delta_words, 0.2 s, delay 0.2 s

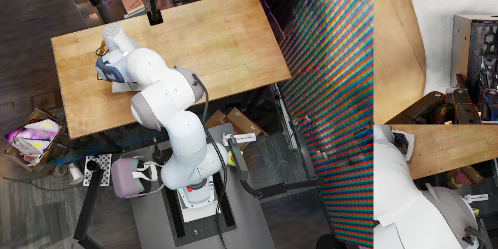R -286 1293 616, 0 100 -2, 13 2 99, 13. Camera 1422, 0 97 26, 100 0 0

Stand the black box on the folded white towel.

R left 6 down 4 away 12 tipaway 1 cw 1 close 13
